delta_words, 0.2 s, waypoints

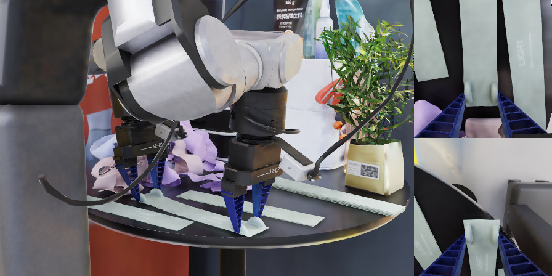R 68 315 816, 0 100 0, -66 0 -75, 49. L -117 316 981, 18 97 -16, -66 0 -75, 49. Camera 329, 0 20 98, 100 0 0

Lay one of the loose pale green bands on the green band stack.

R up 15 tipaway 0 close 13 L up 15 tipaway 0 close 13
